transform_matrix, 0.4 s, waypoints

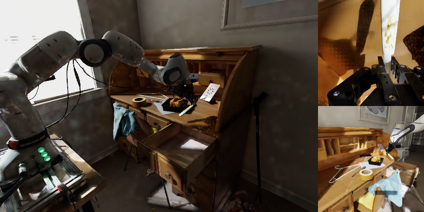R 787 -340 277, 35 -16 -92, 41 91 0, 14. Camera -58 -791 666, 69 62 -38, 64 -76 -7
matrix: -0.845 0.407 0.347 0.787 0.375 0.913 -0.159 -0.340 -0.382 -0.004 -0.924 0.277; gripper: 0.014

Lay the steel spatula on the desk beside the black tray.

matrix: -0.847 0.380 0.372 0.809 0.348 0.925 -0.152 -0.352 -0.402 0.001 -0.916 0.209; gripper: 0.000
